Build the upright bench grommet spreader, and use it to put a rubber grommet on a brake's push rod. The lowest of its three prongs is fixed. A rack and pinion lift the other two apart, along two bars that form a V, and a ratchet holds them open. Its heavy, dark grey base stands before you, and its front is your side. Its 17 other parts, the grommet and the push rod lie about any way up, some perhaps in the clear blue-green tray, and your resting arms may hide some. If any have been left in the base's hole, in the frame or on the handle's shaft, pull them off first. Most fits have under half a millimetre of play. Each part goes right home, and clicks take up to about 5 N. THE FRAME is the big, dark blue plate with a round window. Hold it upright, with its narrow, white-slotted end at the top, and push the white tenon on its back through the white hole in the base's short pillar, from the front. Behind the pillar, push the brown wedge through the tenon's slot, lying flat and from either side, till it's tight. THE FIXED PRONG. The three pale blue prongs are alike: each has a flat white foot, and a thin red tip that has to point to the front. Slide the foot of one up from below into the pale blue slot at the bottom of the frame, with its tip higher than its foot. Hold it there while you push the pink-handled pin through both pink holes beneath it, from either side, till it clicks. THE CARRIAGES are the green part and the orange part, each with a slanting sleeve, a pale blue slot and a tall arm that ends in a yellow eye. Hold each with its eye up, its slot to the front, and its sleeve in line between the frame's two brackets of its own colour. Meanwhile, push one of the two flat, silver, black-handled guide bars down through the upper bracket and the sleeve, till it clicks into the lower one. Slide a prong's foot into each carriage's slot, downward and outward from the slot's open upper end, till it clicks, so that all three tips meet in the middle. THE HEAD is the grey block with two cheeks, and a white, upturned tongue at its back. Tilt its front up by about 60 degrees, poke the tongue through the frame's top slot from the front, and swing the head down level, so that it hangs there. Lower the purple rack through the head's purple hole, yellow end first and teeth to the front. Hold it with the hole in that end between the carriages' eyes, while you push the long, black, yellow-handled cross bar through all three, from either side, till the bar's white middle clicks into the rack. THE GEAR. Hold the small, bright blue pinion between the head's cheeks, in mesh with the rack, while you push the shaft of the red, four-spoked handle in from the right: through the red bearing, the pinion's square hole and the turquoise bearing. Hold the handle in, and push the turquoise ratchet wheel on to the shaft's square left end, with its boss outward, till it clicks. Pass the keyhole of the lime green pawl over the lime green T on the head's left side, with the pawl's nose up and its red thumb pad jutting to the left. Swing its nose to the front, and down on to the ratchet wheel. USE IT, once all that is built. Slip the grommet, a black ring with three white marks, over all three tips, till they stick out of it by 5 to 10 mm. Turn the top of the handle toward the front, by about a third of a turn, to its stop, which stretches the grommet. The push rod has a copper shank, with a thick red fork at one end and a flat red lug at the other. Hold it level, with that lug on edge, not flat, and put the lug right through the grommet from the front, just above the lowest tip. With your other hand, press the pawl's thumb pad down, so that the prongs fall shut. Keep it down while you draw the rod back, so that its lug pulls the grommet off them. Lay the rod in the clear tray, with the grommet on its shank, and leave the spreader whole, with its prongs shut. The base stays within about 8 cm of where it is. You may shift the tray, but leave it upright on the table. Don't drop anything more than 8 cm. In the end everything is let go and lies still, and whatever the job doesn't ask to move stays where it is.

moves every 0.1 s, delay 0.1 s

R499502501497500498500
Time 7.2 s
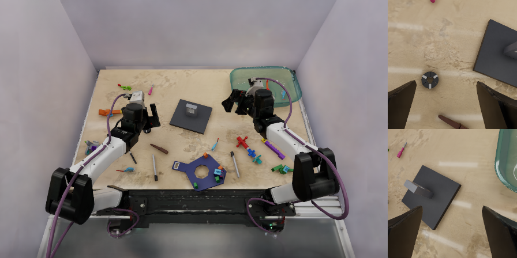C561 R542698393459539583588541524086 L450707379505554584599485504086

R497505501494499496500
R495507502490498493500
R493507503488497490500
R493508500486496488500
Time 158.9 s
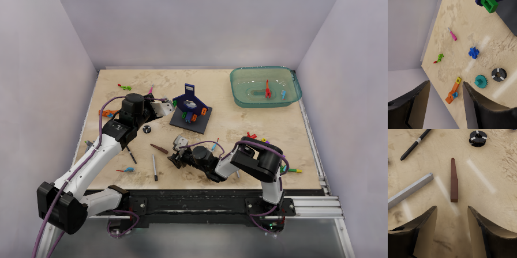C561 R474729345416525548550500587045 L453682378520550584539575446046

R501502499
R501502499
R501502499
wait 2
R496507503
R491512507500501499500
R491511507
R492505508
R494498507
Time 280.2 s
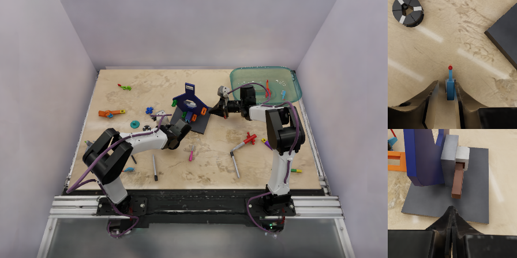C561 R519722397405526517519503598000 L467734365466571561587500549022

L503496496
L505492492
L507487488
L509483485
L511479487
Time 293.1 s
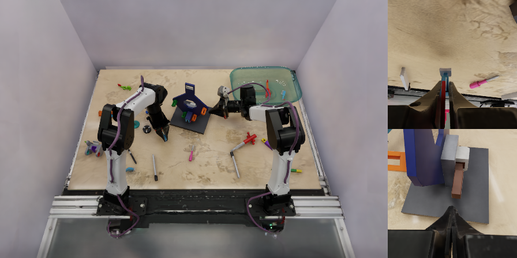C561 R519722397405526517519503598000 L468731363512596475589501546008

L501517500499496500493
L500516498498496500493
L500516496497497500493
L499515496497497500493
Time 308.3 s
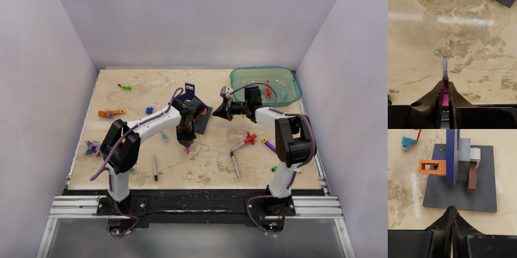C561 R522714387408533521524504597006 L494724353504599511599495509007

R490499467490509490500 L493494501497487497494
R492498470491511489513 L492496501496486498494
R493500469492513488513 L490499499495486498494
R491501462491514487510 L488500499494484498494
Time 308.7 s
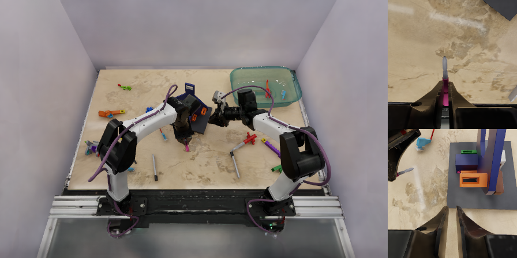C561 R517711376413543524530507595018 L492722354506599510597491523007

R486498458494515488515 L485501500493482498494
R487499461496517487514 L484502499492480498494
R492504470496517489510 L486503497493483498494
R490506473498518489506 L485505497492482498494
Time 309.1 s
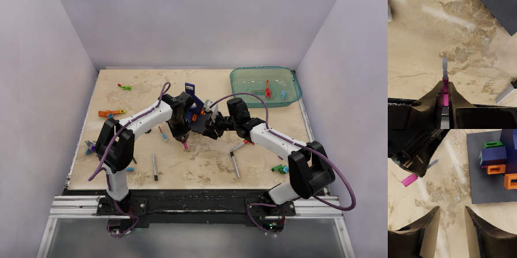C561 R510709362420553528538508592037 L489722357508599507591490539007

R489506475500520490506 L485505497492480498494
R492506480501517491500 L488504498493484498494
R488501480504518493500 L487505499492482498494
R487499483506520495500 L487506499492481497494
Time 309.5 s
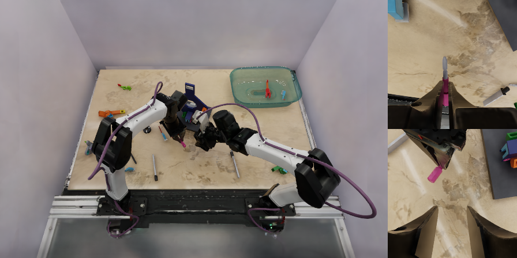C561 R504711352429561535547504588042 L486723358509600503583490555007

R491500489506518496500 L488506496493484498494
R484501491507516499500 L488507496493485498494
R484500502508517501500 L491504498495486498494
R480502505508516502500 L493504499495487498494
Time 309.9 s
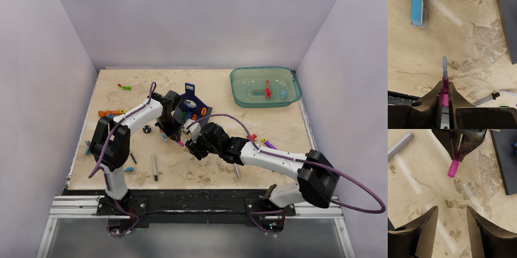C561 R499712345436563544555498583042 L482724358511599499574493567007

R482503504507512502500 L494503499496490498494
R486503512505510502500 L496503498497493499494
R488499518505509503500 L498503496498496499494
R487498519505507504500 L498503496
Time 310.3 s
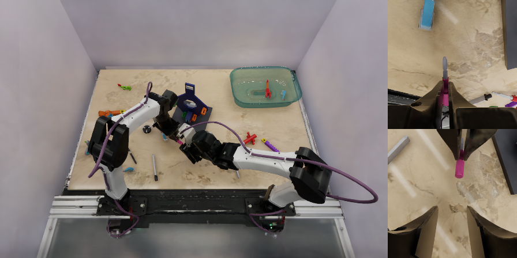C561 R495716344441563550561494579042 L481725359512599497568494573008

R485497517505505504500 L498503496
R485492517505504505500 L498502497
R485490517505504506500 L498501497
R485491517505504506500
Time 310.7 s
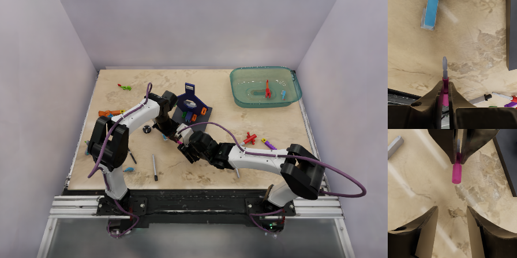C561 R493719345443564551562493578042 L481725358513599497567494574008

R486492516505504505500
R487492515505504504500
R489490513505504504500
R491488513505504505500
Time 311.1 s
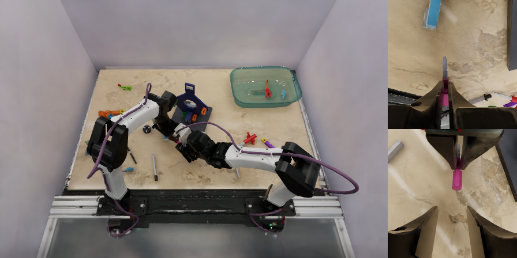C561 R491720346442563552562493578042 L480725358513599497566494575008

R493487512504504505500
R493488512504504504500
R493489511504503504500
R494490509504503504500
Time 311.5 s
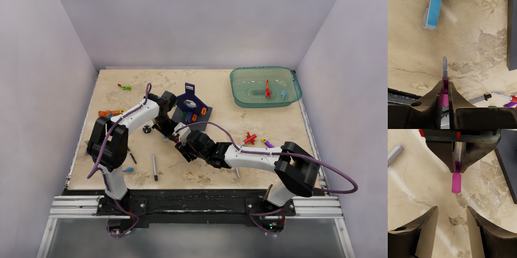C561 R490719347442562553563493577042 L480725358513599497566494575008

R497494507502503503500
R499497504
hold
hold
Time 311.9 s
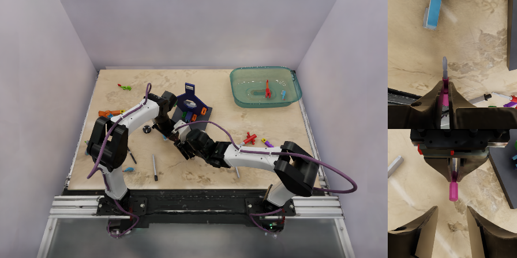C561 R489717349441559556565493576042 L480725358513599497566494575008

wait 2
R498504503
R496507507
R496507507
R496507507
